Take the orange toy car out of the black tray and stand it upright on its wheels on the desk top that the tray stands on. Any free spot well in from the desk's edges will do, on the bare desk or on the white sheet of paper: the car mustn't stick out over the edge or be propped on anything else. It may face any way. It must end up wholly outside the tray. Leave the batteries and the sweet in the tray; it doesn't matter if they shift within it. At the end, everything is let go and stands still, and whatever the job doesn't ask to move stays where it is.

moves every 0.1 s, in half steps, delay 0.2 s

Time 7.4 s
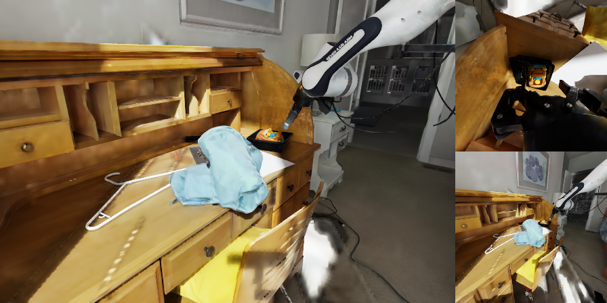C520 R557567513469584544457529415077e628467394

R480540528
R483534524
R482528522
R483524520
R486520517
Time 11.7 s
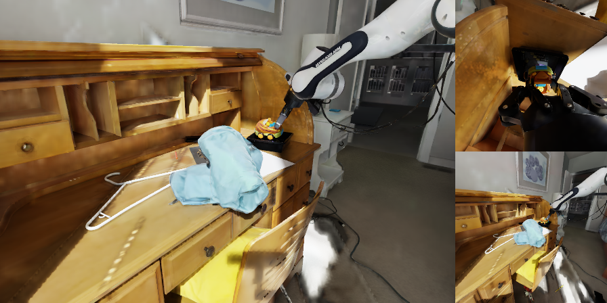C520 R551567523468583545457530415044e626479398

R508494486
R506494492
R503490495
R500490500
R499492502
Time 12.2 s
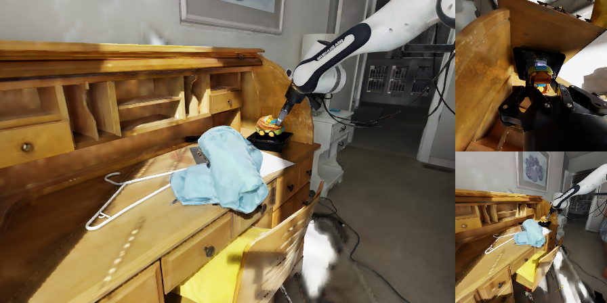C520 R552565521468584544457529414044e626476397

hold
hold
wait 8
R479502478493500503490
R462502453485500507490
R446500432480500510490
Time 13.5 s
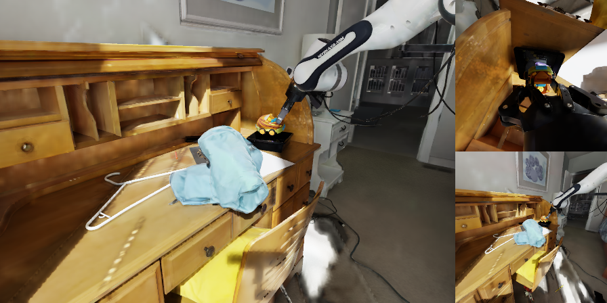C520 R552564521468584544457529414044e626474397

R451496435482500512490
R452492429479500512490
R454492423478500514490
R451490413475500514490
R461490428479500512490
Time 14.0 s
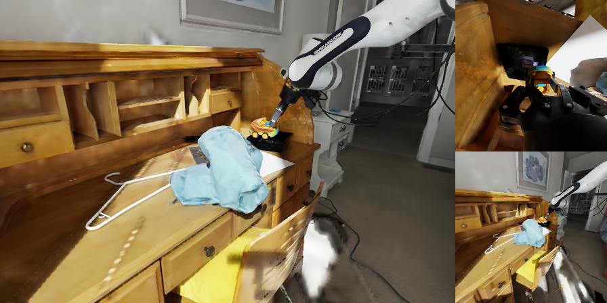C520 R543565512465587536456519412044e625473396

R464502427480500510490
R462514426480500510490
R462520429482500512490
R472538446486500510490
R486548465491502506490
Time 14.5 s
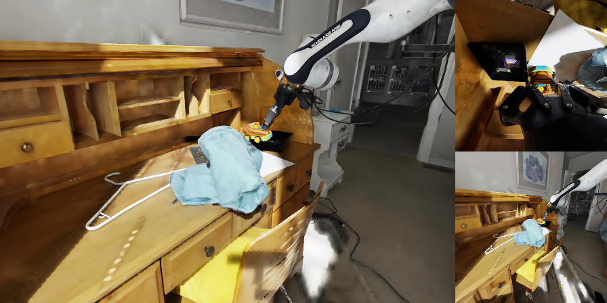C520 R534567499460588525456506410044e625471394

R493552483495502507490
R495552494498502506490
R490542500500502507490
R489536505501502508490
R488528506501502508490
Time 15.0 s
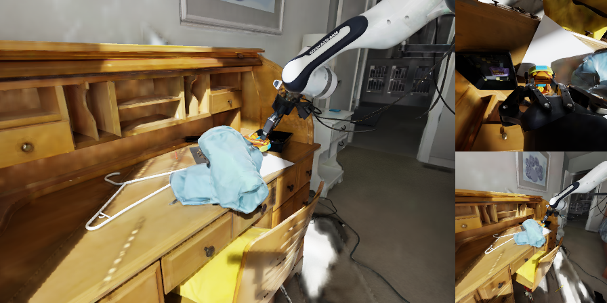C520 R533575493460589520456500410044e624472394

R487522508504502508490
R487518511504500508490
R487518511504500508490
R486518510503500507490
R486518510503500507490
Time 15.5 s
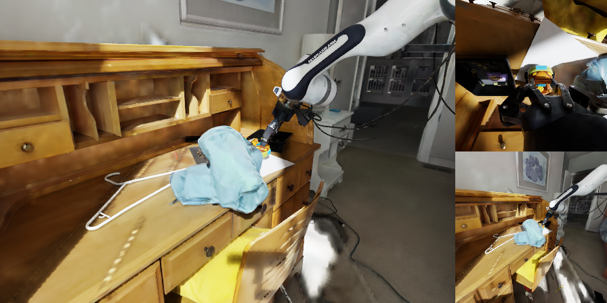C520 R533581492460589520455500411044e623475395

R485512511504500508490
R486508512504500508490
R486508512503500507490
R487508511503500507490
R487508511503498507490
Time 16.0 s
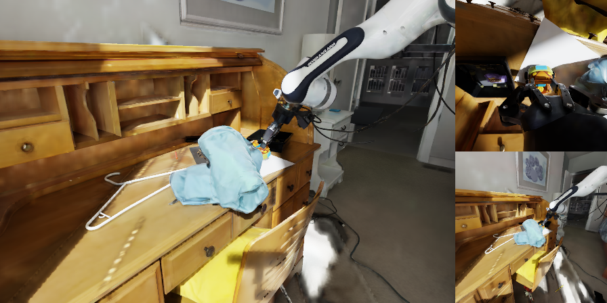C520 R533582492460589520455500411044e623476395

R487508511503498507490
R489508512503498507490
R493506510
R498504506
R502504504
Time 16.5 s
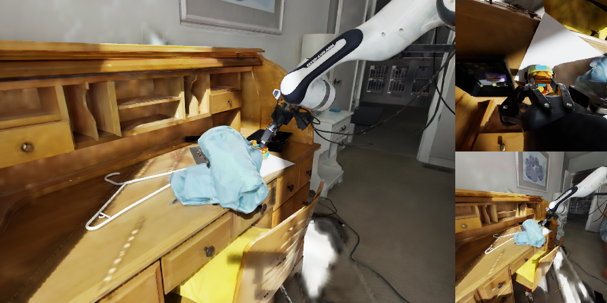C520 R531583493458588521455500411044e623477396

R504504501
R503502500
R504502498
R502502497
R502502497
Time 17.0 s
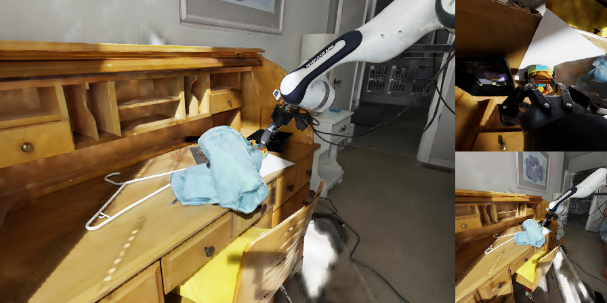C520 R531583494457587522455500410044e623479396

R502502497
R502502497
R502502497
R502502497
R502502497498500499522
R502502497498500499522
R502502497498500499522
R501500498498500499516
R498492499500500500507
R497488500
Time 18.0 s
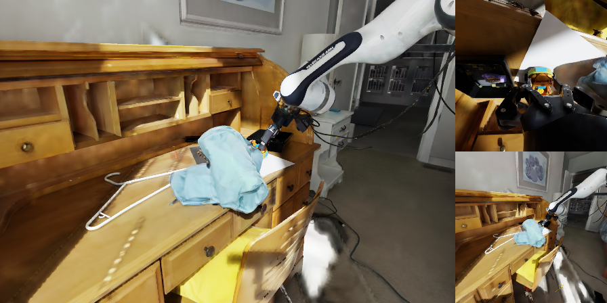C520 R531585493457588521455499411062e623479397

R497486500
R497486500
R497488500
R498490499
R500494497
R501498496
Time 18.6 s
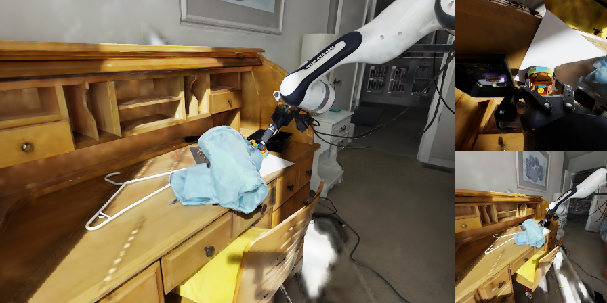C520 R531584494457588521455500411066e623479396

R509462491
R518426488
R527392483498500499518
R539372476498500499518
R539406474497502498516
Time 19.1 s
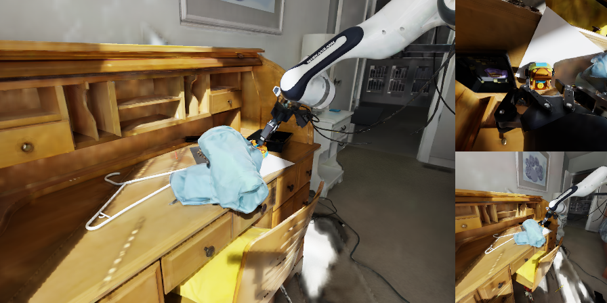C520 R531578494456587522456500410067e624476396

R535448476497502498507
R526488477497504498500
R520510482
R517516487
R513510492
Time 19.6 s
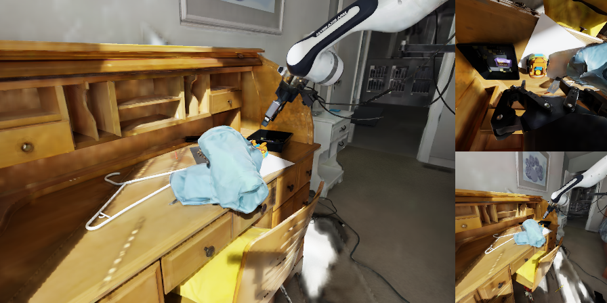C520 R534562493456587521457500410084e627464392

R510502497
R506496502
R503494502
R500494503
hold
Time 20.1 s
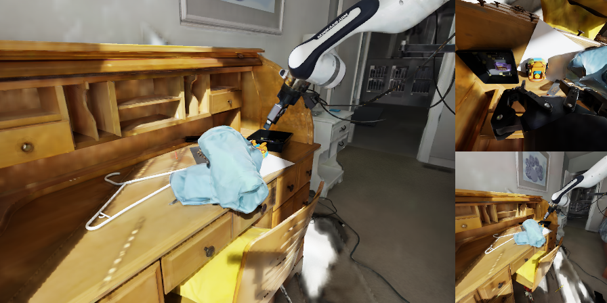C520 R536564491457588521456500410084e628463391

hold
hold
hold
hold
hold
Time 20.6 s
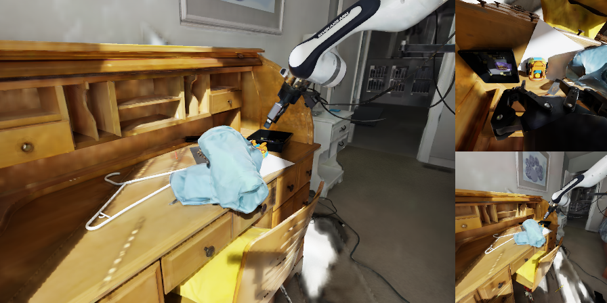C520 R536564491457588521455500411084e628463391

hold
hold
hold
hold
hold
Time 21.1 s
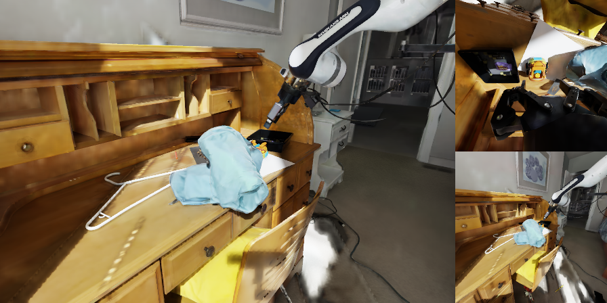C520 R536564491457588521455500411084e628463391

hold
hold
hold
hold
hold
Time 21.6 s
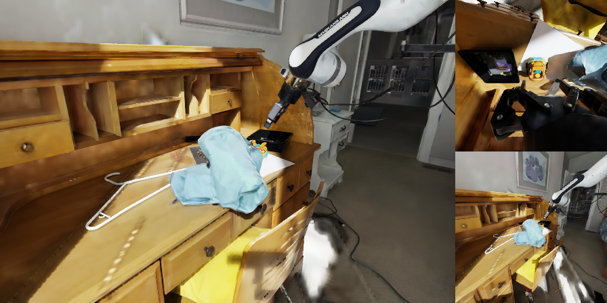C520 R536564491457588521455500411084e628463391

done
